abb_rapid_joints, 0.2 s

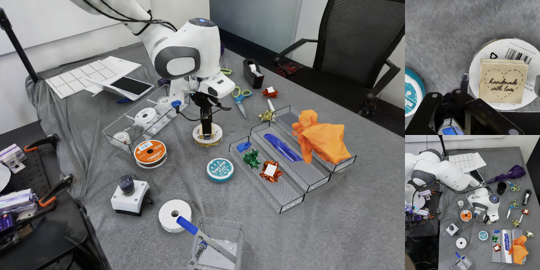R joints -15 41 -2 -102 0 143 17, 621 -187 41, -1 -1 -100, 57 82 -2, 80. Camera 257 -722 612, 40 62 -67, 81 -58 -5
MoveAbsJ [-15.1,41.3,-1.7,-102.4,0.3,143.4,17.0], vmax, fine, tool0;
g_MoveTo 80.5;

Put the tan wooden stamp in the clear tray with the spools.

MoveAbsJ [-16.2,41.7,-0.6,-102.0,1.4,144.1,15.7], vmax, fine, tool0;
g_MoveTo 41.0;
